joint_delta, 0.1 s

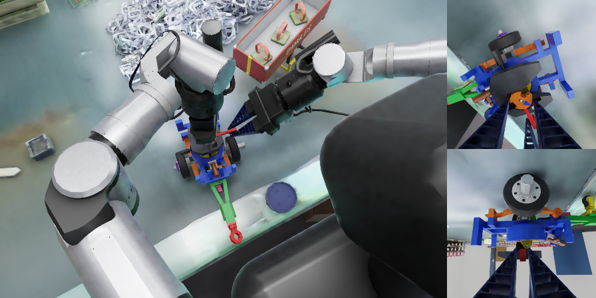R joints -57 -60 73 -92 -134 31 11, 384 -34 132, 11 77 -63, -99 16 3, 19. L joints -88 32 -73 -74 88 85 -31, 396 26 153, -4 2 -100, 85 -52 -5, 39. Camera 92 151 918, 31 -17 -94, -48 -88 0

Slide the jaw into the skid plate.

R505457485474486518495501 L487507509495510515499499
